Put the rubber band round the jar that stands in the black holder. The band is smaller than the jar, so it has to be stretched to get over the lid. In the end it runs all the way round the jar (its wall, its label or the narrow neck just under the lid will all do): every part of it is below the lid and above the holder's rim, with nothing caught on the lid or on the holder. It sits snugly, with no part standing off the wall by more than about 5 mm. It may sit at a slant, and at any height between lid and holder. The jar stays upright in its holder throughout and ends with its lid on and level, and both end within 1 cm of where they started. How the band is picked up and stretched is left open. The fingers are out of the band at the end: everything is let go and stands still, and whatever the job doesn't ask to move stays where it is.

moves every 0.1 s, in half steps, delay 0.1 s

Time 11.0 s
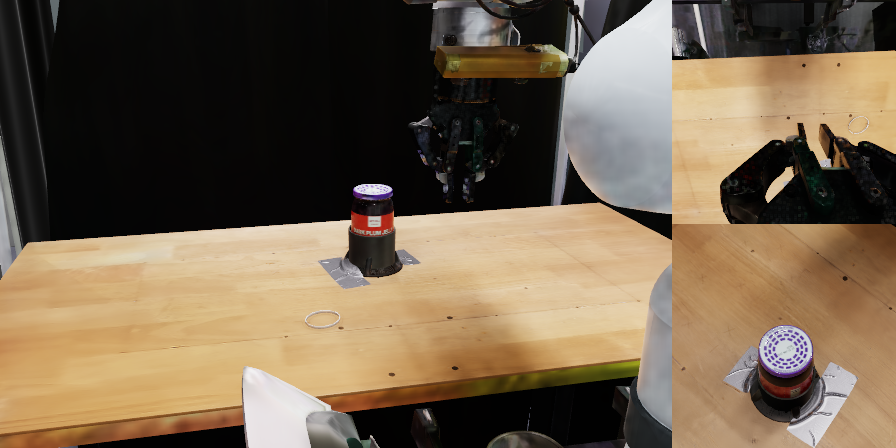C521 R537565440499600496401499487019e562438344

R423536522503504500489
R420538525503504500489
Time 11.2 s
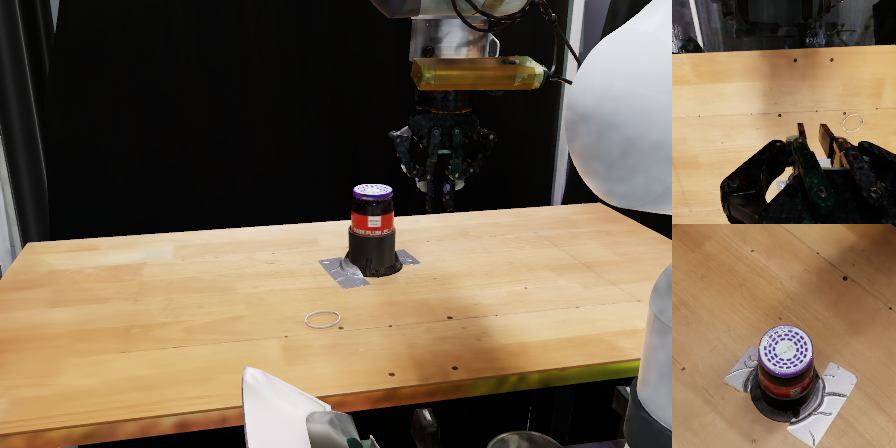C521 R532567441499600497401499487019e560438346

R412540527503504500489
R426534522
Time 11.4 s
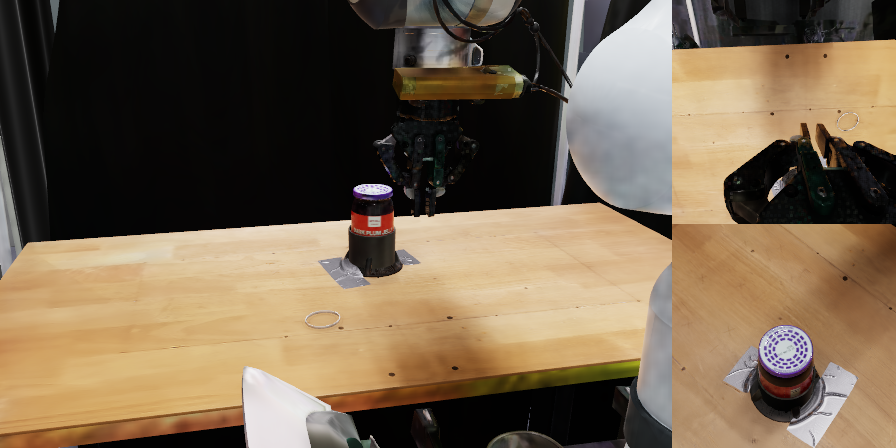C521 R526570442500600498401499487009e559439351

R425536523503502500493
R425538526504502499493
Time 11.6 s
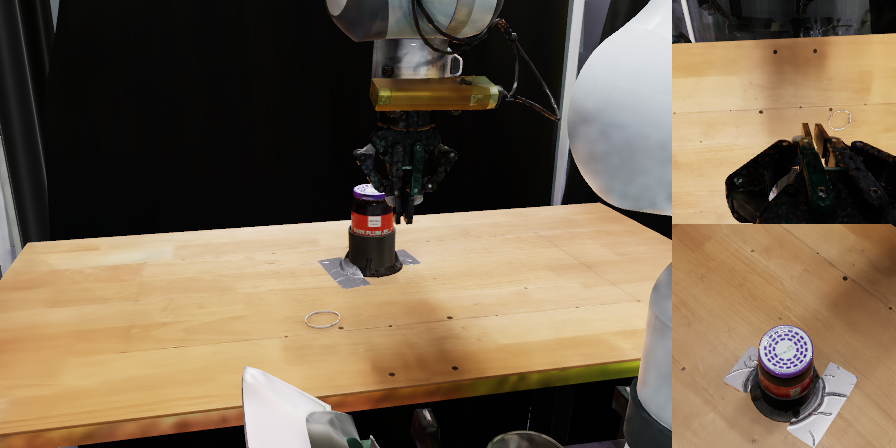C521 R521572443499600498401499487007e557439354

R419540529504502499493
R430536524
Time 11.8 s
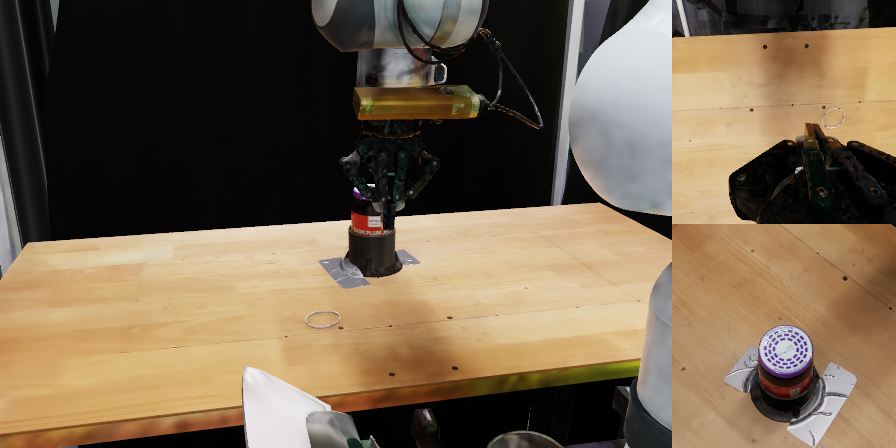C521 R515575444499600499401499487000e555440358

R436532524
R446528523
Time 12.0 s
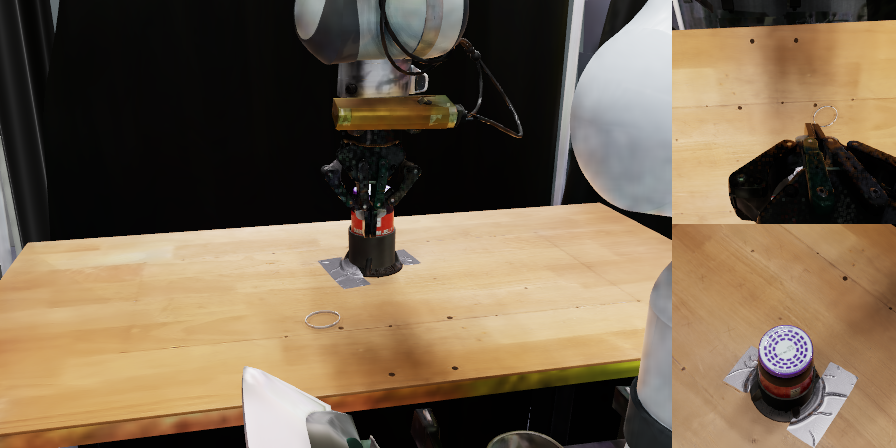C521 R511577445499600499401499487000e553441361

R450524522
R456520520
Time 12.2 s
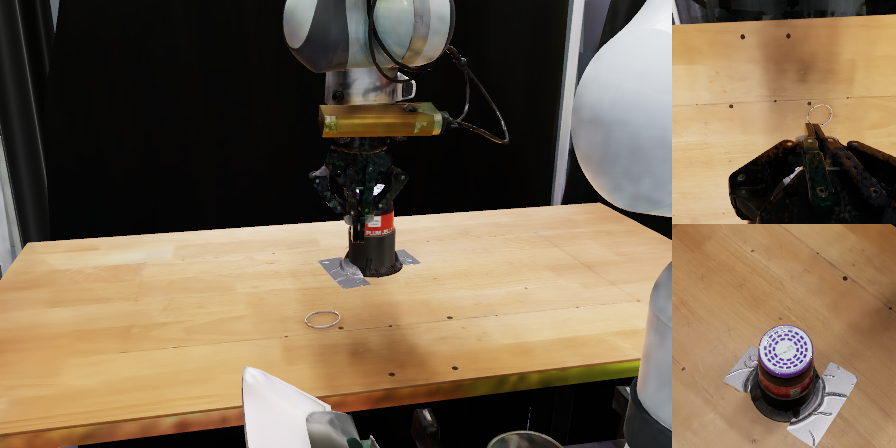C521 R507580446499600499401499487000e552442364

R462518517
R468514515
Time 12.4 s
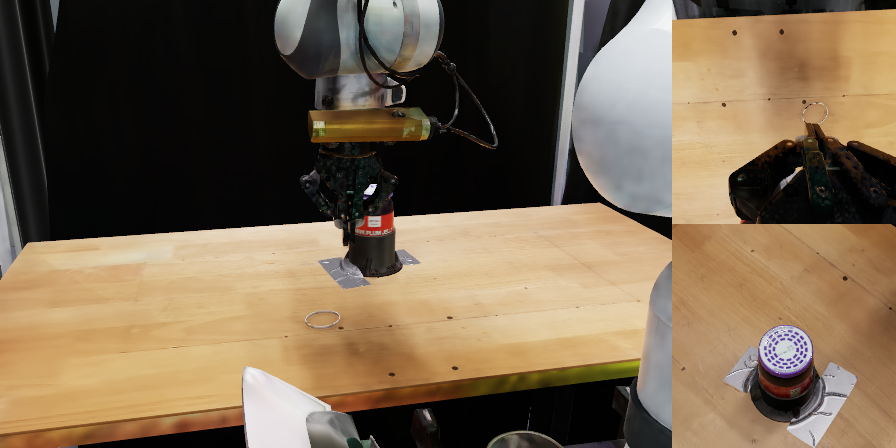C521 R503582447499600499401499488000e550444367

R474512512
R476510513
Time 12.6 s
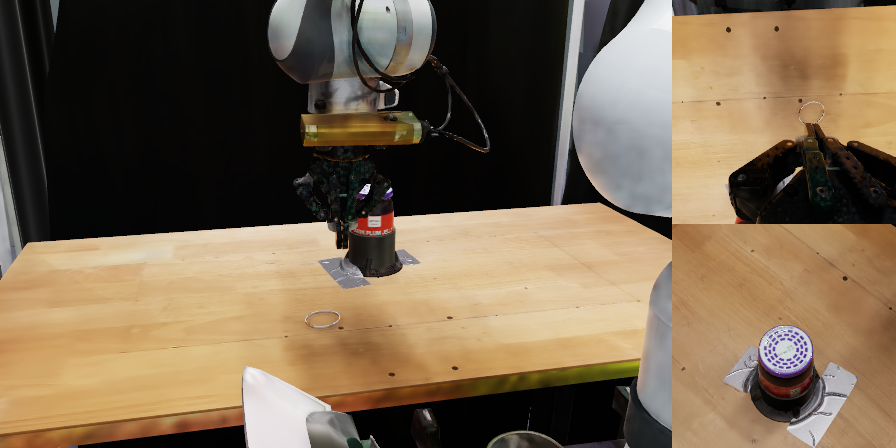C521 R501583448499600499401499488000e549445369

R478508511
R475508511
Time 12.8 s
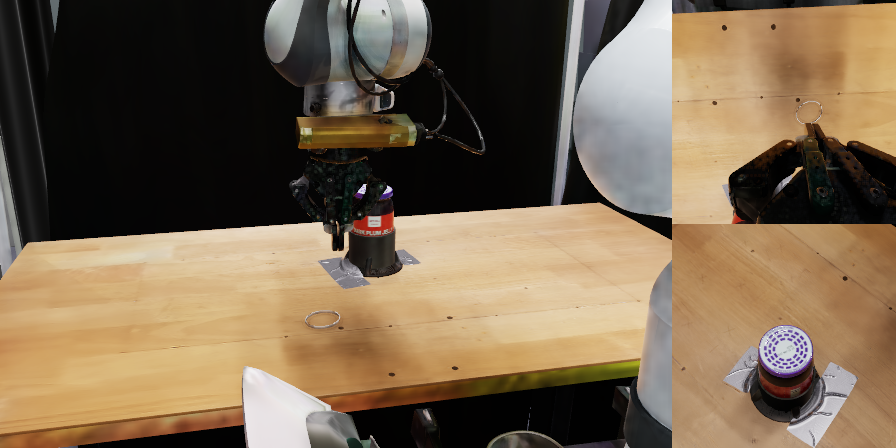C521 R500583448499600499401499488000e549445370

R480506510
R484504509
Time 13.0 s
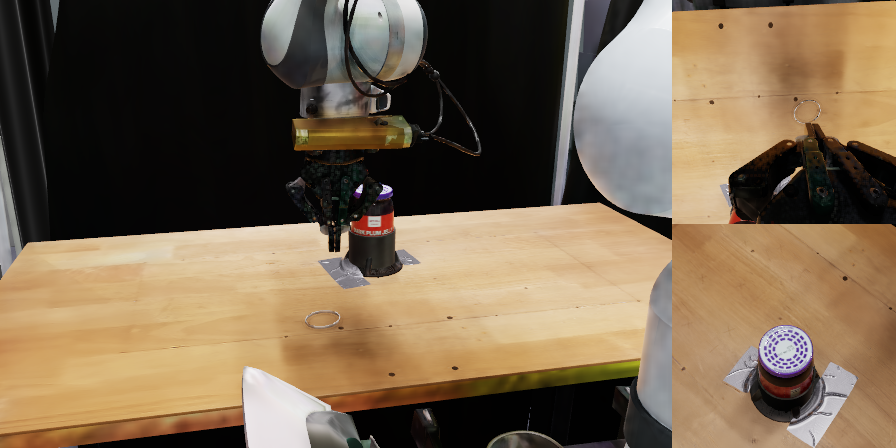C521 R499584448499600499401499488000e548445370

R491502508
R492502507
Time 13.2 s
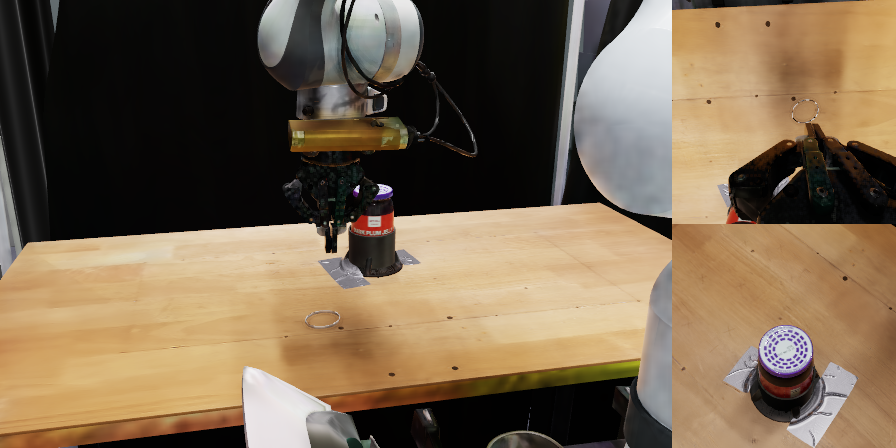C521 R498584449499600499401499488000e548446371

R495500504
R497500503
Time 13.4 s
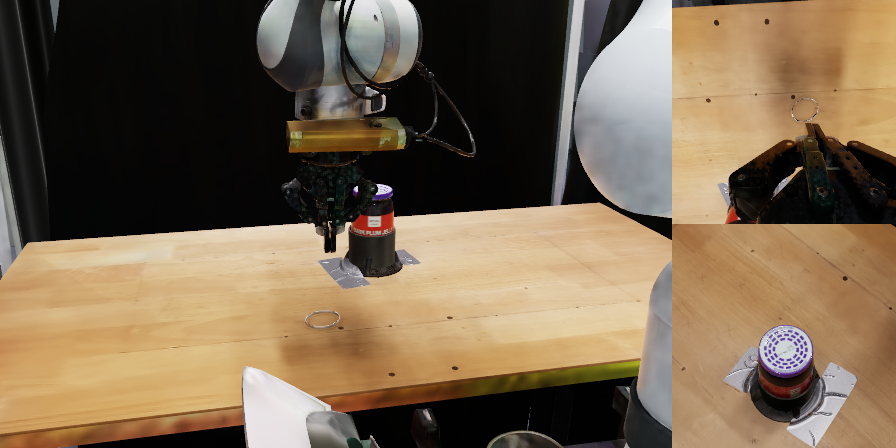C521 R497584449500600499401499488000e548446372

hold
hold
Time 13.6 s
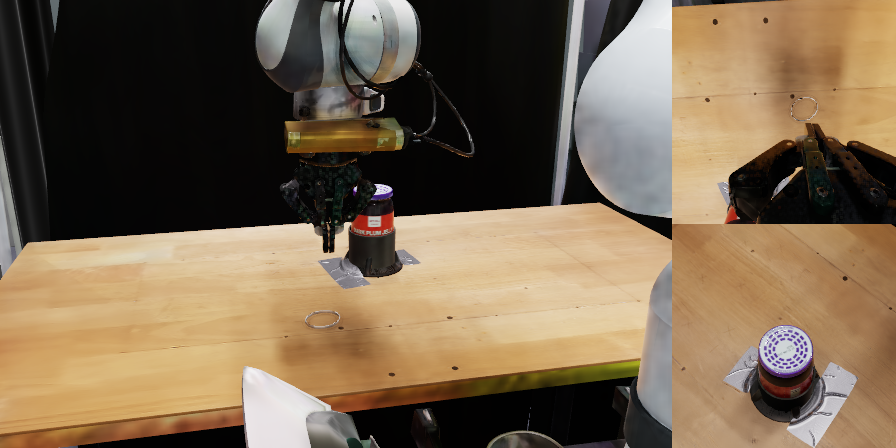C521 R497584449500600500401500488000e547446372

hold
hold
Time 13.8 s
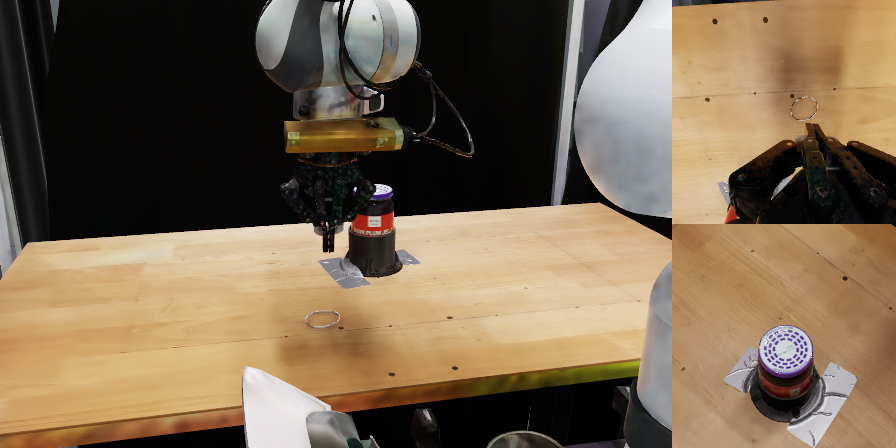C521 R497584449500600500401500488000e547446372

R497530500
R494560502
R494568502
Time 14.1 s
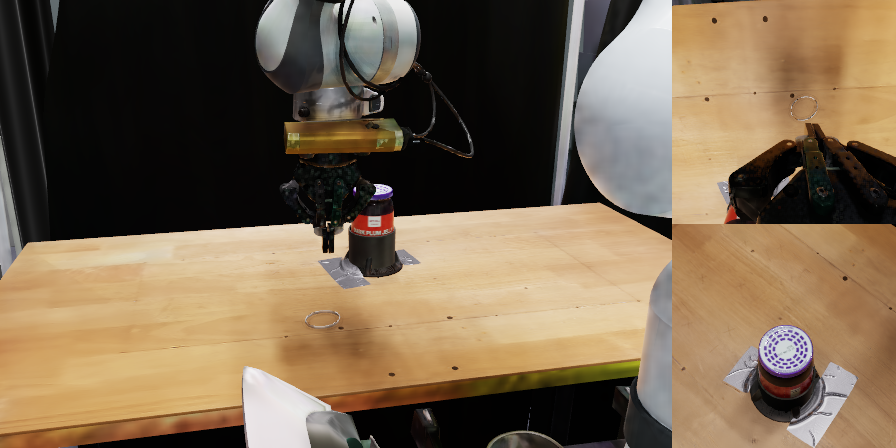C521 R497585450500600500401500488000e547447373

R493586501
R493588504
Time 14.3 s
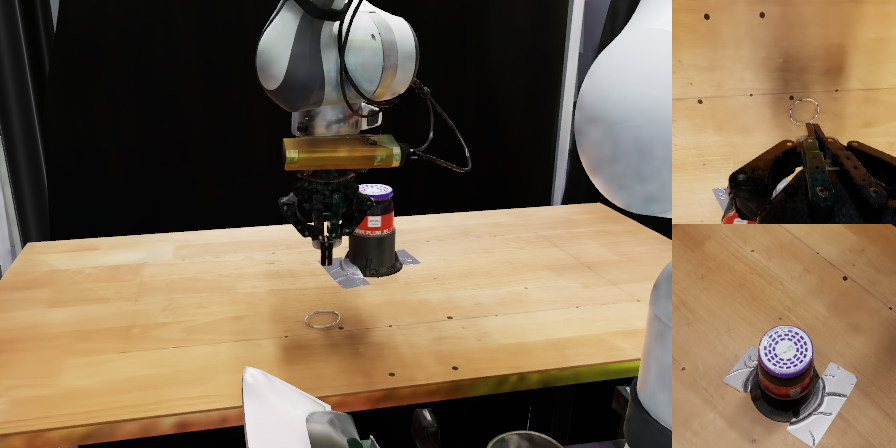C521 R496589450500600500401500488000e546448375

R495574507
R497568508
